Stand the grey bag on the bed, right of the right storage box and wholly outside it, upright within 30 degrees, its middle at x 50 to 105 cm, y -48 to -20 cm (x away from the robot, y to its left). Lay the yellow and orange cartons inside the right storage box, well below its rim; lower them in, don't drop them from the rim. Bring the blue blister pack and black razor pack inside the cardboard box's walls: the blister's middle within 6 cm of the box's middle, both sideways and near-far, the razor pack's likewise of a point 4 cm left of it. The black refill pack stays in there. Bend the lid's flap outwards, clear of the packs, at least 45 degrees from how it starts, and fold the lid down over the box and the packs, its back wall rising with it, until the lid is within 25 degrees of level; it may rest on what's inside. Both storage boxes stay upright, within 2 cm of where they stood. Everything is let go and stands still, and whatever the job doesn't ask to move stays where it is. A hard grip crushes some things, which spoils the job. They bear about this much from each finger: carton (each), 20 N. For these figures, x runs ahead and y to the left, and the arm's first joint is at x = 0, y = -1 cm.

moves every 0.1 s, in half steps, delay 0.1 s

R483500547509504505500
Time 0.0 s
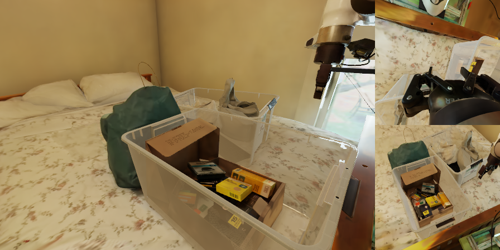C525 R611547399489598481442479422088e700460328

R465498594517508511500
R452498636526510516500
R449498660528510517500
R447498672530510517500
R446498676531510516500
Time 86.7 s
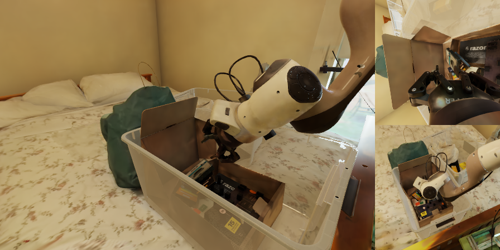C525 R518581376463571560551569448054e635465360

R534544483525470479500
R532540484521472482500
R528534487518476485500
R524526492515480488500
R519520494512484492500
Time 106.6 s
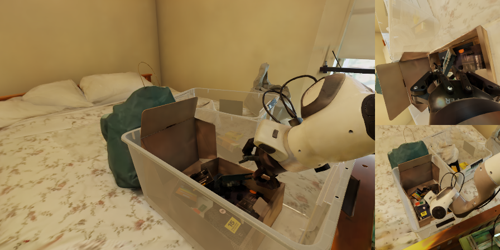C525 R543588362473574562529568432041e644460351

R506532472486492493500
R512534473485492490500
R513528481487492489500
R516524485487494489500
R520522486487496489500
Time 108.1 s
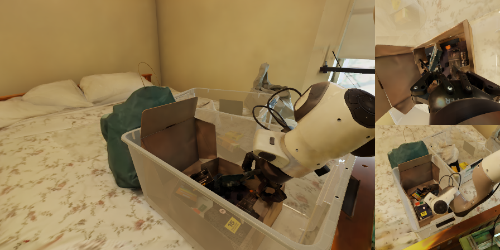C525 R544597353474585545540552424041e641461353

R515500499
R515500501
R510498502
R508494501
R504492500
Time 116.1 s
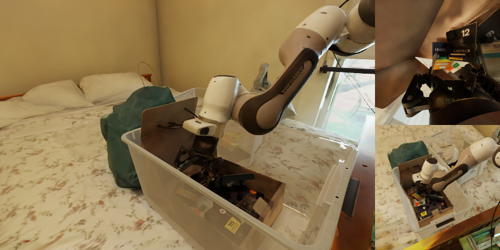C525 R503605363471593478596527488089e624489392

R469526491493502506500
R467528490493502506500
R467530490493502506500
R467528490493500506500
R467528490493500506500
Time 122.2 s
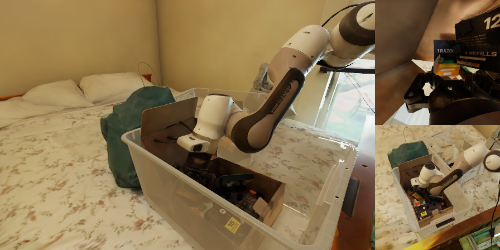C525 R498617360469592475595529487076e617499392

R507484492498500493490
R510482489499500491490
R514478486500500489490
R513478488502500490490
R512476490502500490490
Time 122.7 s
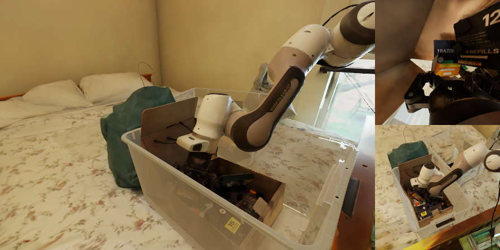C525 R499616358471592474596526486076e617499392

R515476488502500490490
R516476487500502489490
R515478488502502490490
R515478488499502491490
R517480487499502491490
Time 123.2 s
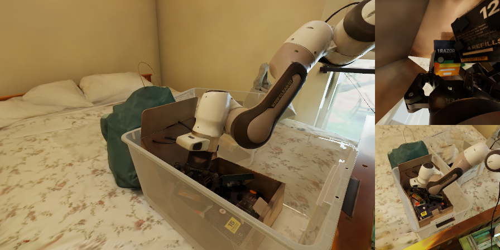C525 R501615356474593473596523487076e617497391

R518480485499502491490
R518482485499502491490
R520482486500502489490
R521482484500502489490
R521480482500502489490
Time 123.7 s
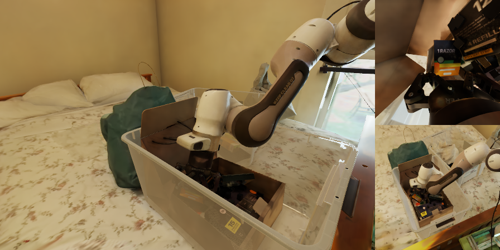C525 R502614354476593472597521487076e618496391

R521482484499504491490
R517482489499504491490
R515486495500504494490
R511486498500502494490
R509488499500502494490
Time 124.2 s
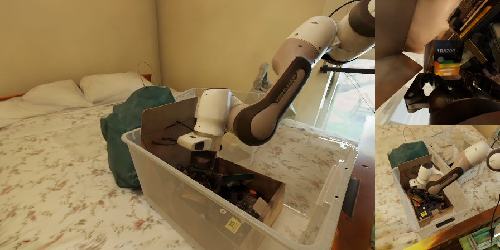C525 R504613352478593471597518486076e618495390

R507488498500502494490
R507488498500502494490
R503488499
R500490500
R497492501
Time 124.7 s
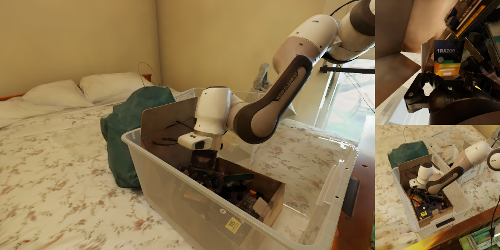C525 R505612352481594471598516486076e619494390

R495496502
R495498502
R496500500
R496502500
R496502500
R496502500
R496502500
R496502500
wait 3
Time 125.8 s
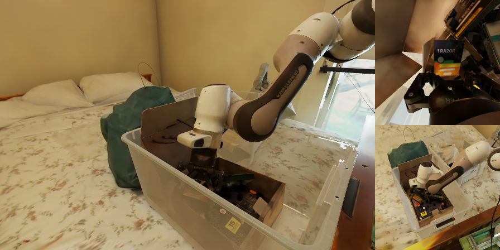C525 R505611352481594471598515485076e619493390

hold
hold
R498504499
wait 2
R501480496503484503490
R507456494506470507490
R513436488510456508490
R522426487514450509490
R538434484515446510490
R550446480517444511490
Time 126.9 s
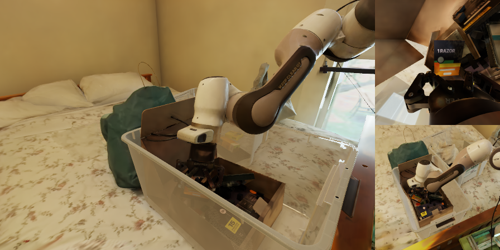C525 R505603348484594469598520508076e621491390

R564464472520444509490
R575478466522444510490
R580484463522444510490
R584486463522442510490
R577486471520448509490
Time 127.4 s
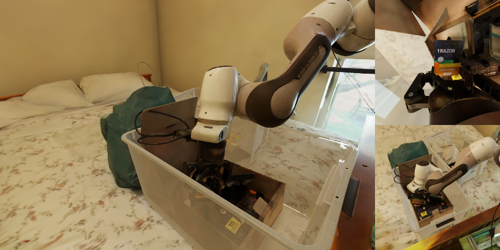C525 R513598340488595470590523538076e624487389

R572486480520454509490
R563488485517460511490
R560490488517462511490
R557496489517460511490
R556502487517460511490
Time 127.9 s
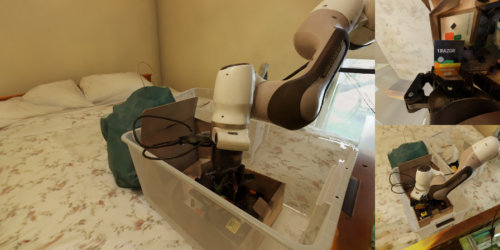C525 R523597332492596473574524563076e627483388

R545524493515470510490
R536542501512482509490
R523546508510490508490
R512544509507494509490
R502534505505496508490
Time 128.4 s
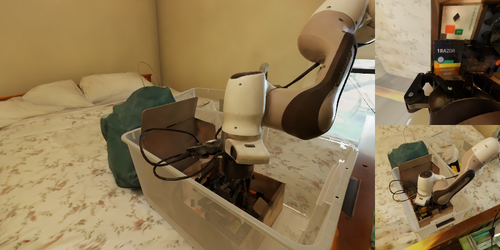C525 R529603331494597477566521572076e627482388

R499524502504496508490
R498520499504496508490
R496518499503496510490
R494514498501498509490
R494510498501498509490
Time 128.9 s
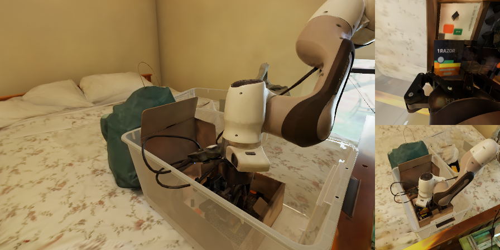C525 R529606331494597478566520573076e626483387

R496508499501498509514
R496506499501498509507
R497504497502498507507
R497504497502498507500
R501506498502498507500
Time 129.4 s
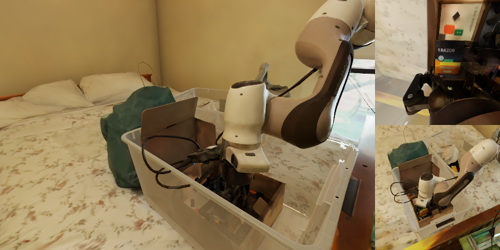C525 R528607331492597478565522573083e626483387

R503506499
R504504500
R504504500
R504504500
R504504500
R504504500
R504504500
R504504500
R504504500
R504504500
R504504500
R504504500
R504504500
R503472503
R502442507500500500500
R502432511502514501500
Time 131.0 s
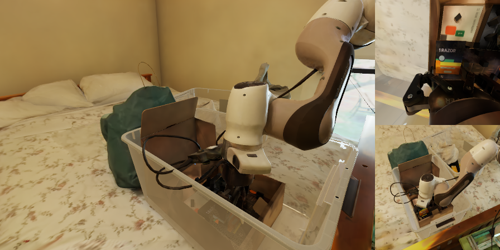C525 R527606331490597478564523574083e626482387

R506430519504528501500
R514442525506542502492
R521452523508550503492
R526460522507554505492
R525464524507556505500
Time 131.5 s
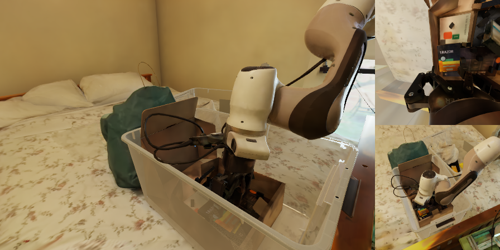C525 R525597332483597481577526558075e631477383

R525466531509558505494
R522468532509558505500
R522470532509558505495
R521470531509558505500
R521472531509560505500
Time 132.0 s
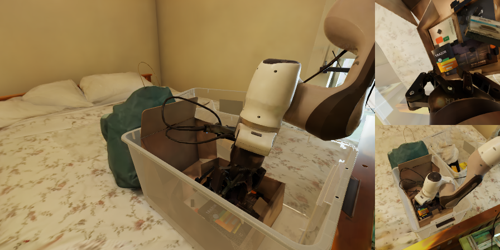C525 R527593335474596490591528530066e636469374

R522474532509560505500
R522476532508560507500
R524476532510558508500
R525480535510558508494
R525482535510558508494
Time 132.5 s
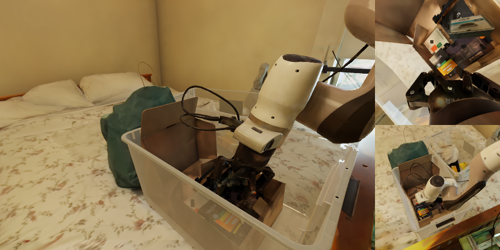C525 R528591339470595502595531496065e639464364

R527484536510556508495
R527486536510556508500
R529488538508556507500
R530490539508558507500
R532490542511558506500
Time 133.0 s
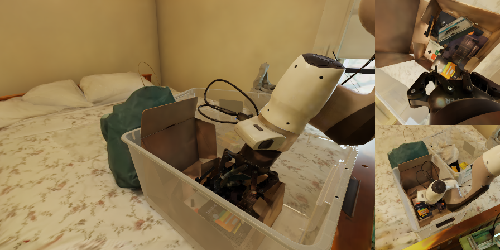C525 R530590343467593514587536465060e641461358

R532490542511558504500
R532488542511558504495
R530486541511558504495
R527486542511558504495
R525486541512558507500
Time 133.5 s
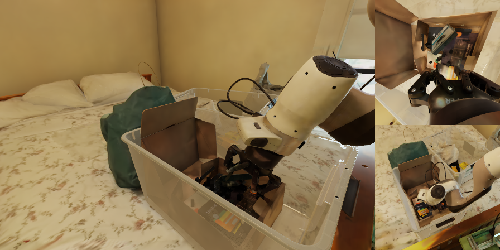C525 R534590347471592526568539438055e642461355

R521484542512558507500
R519484541512558507500
R518484539511554504500
R517486536511550504500
R515488533509548503500
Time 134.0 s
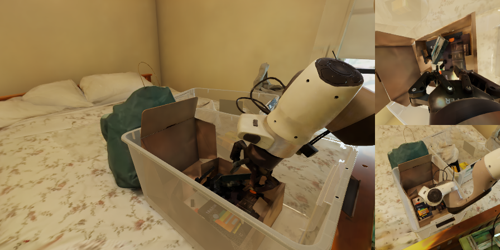C525 R537589352478590538543544421053e643460354

R516490532509546503500
R517492530508546503495
R516494527506546502495
R515496523506542500495
R515500518504538500500
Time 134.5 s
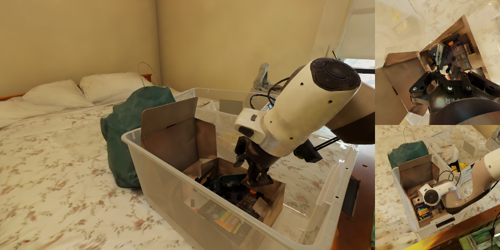C525 R539588357483588545521548415048e642460353

R514502514503530497500
R514504509501524496500
R511504506500518494500
R511504504500514494500
R509502503501510492500
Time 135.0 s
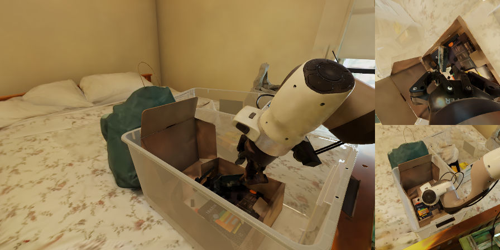C525 R539587359487587548508549413047e641461353

R509502503501508492500
R510502502501508492500
R508502501500506494500
R504502500
hold
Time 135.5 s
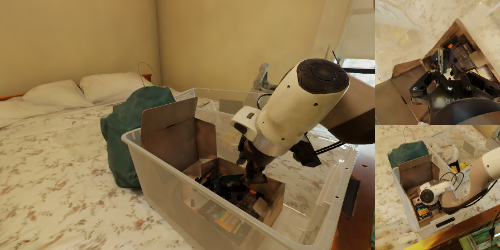C525 R541587359492587548506549413047e641461353

hold
hold
hold
hold
R498518510505498498500
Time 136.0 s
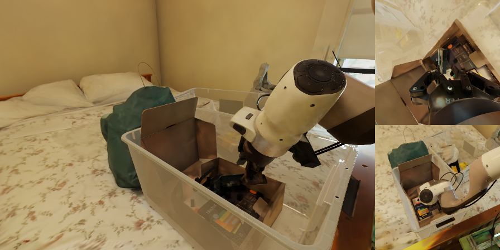C525 R541588359492587548506549413047e639462353

R498534518510498495500
R496540522512498496500
R489544524511500498500
R487540523508500503500
R485532522505500504500
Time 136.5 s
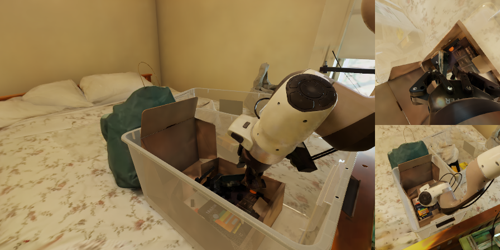C525 R542594361496586552509552415047e636464355

R486522516504500506500
R486516514504500506500
R485514512504500508500
R487516512504498508500
R487518512504498508500
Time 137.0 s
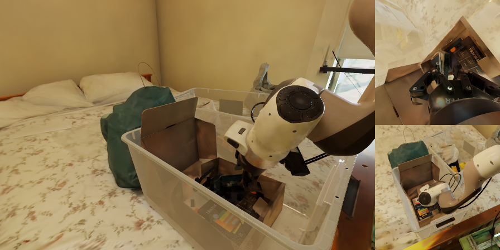C525 R542597364497585552509552415047e633466356

R488520510502498507500
R487516506502498507500
R486512503502498507500
R485506501501498509500
R485504499501498509500
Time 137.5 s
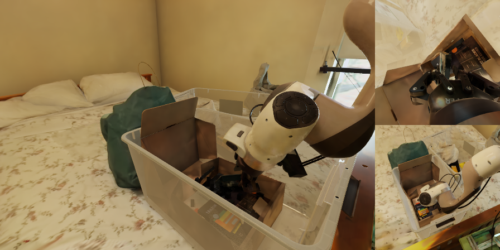C525 R542599366498585553509553416047e631467357

R487504500501498509500
R487504500501498509500
R490504498500498506500
R494504500
hold
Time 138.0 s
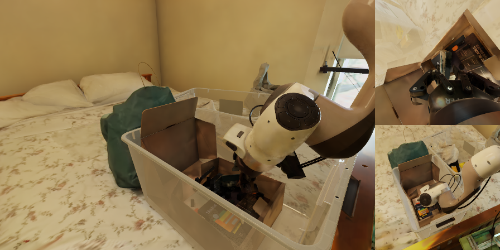C525 R540599366495584553508554416047e631467357

hold
hold
hold
hold
R504500500
R504500500
R504500500
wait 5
R500498500500500500460
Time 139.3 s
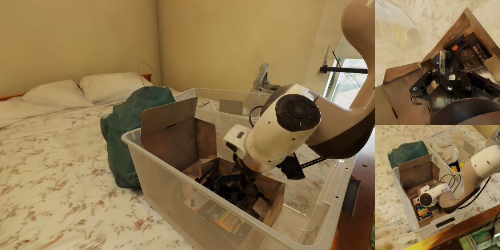C525 R540600366494584553508554416047e631467357

R500498500500500500460
R500498500500500500460
R500498500500500500467
R500496500500500500477
R500496500500500500482
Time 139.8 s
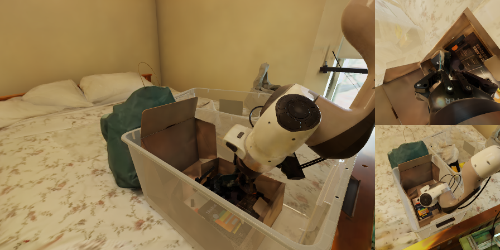C525 R540600366494584553508553416019e631467357

R500498500500500500482
R500498500500500500482
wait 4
R502482494
R502466490
R502444484503512499490
R504428478505524498490
R495426473508538495490
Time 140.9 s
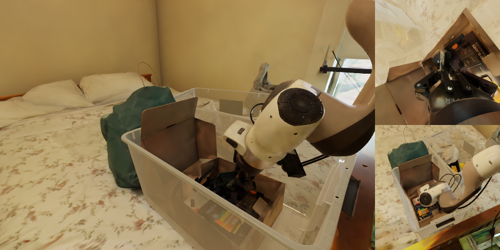C525 R539596365494584553505554416018e632466356

R483434464511546493490
R474460461508542495490
R473488462505534493490
R475512469501528492490
R479524477501524492490
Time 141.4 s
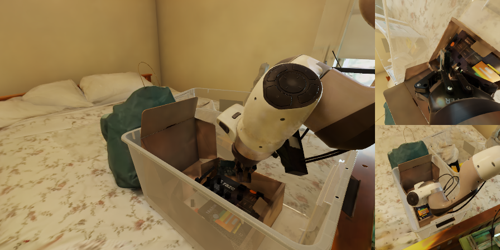C525 R537583359505581559488559420018e631466352

R481524482499522491490
R482520480501520492490
R484516481501520492490
R485514482501518492490
R490514486499514491490
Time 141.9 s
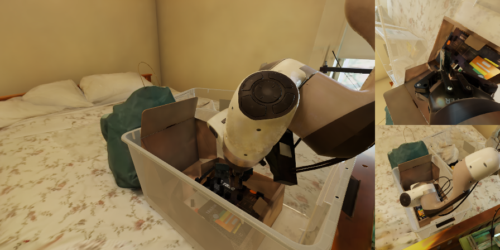C525 R533585357510580559481560422018e625471352

R495514492498512493490
R500514496498510493490
R501512496498508493490
R504512495499508491490
R504512495499508491490
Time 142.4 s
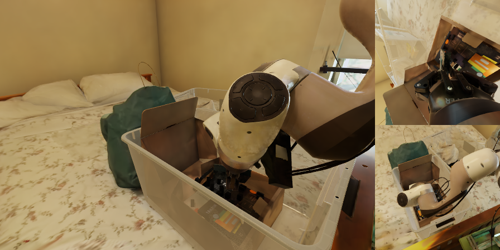C525 R532585356513580559479560423018e623473352

R501512496500506494490
R499510497
R498506499
hold
hold
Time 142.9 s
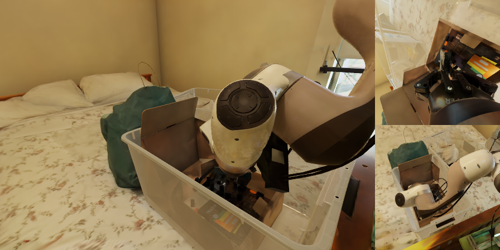C525 R532587355517580558479561423018e620475352

R502494501
R502496501
R504496501
R504496501
R504496501
R504496501
R504496501
R504496501
R504496501
R504496501
R504498501
R504500501
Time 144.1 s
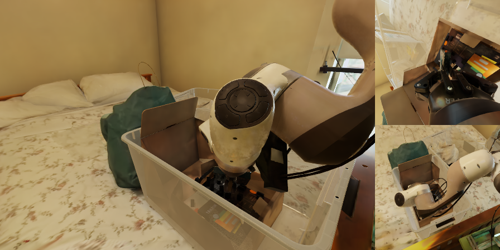C525 R532587355516580558478561423018e620475352

R504500501
R504502501
hold
hold
hold
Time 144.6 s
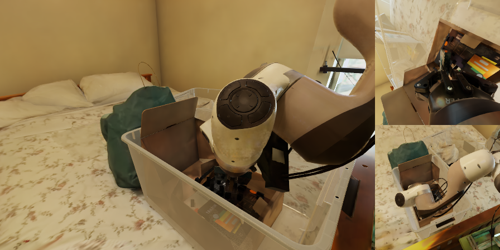C525 R533587355517579559479561424018e620475352

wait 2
R495508502500506500490
R494514504502512501490
R492518504503518499490
R489522502503520497490
R484522496503516497490
R481528493501510498490
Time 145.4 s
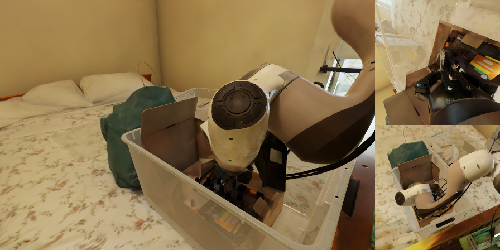C525 R534587357521578559473562426018e620475352

R482530491501508498490
R484528492501506498490
R486522493
R486518493
R485514494501504498540
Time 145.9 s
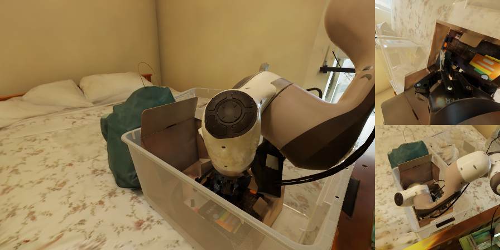C525 R533590357522578558472562427018e618477352

R485512494501504498540
R485512494501504498540
R485512494500502500540
R489510496500502500540
R492506499500500500540
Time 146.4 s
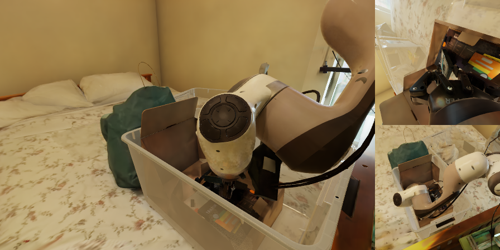C525 R532591356523578558472562427056e616479352

R495500502500500500533
R499496504500500500524
R501496503500498500515
R501496503500498500506
R502498501
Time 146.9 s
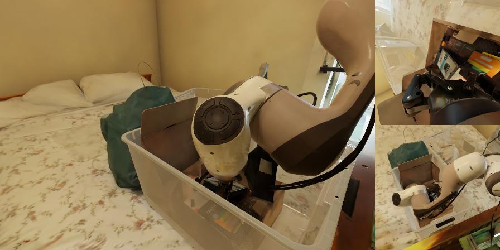C525 R531592356524578558471562427088e615480352

R502498501
hold
R502498501
hold
R502498501
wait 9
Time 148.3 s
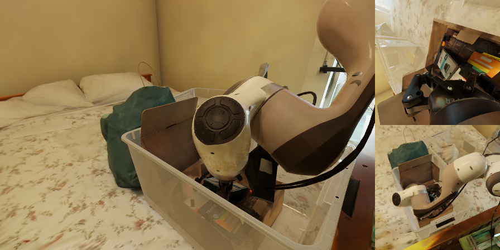C525 R531592356524578558472562427088e615480352

hold
hold
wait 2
R493490506494486500493
R490478511488472498493
R489470519482462498487
